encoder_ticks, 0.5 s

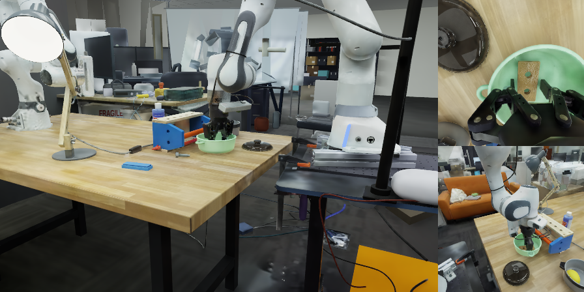R joints 4 27 -2 -140 4 167 23, 473 7 16, 0 0 -100, 45 89 0, 56. Camera 17 1148 328, 36 -90 -25, -93 -37 0
2090,2355,2027,456,2098,3953,2311,56

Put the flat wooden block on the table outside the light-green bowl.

2093,2320,2022,444,2094,3929,2310,28
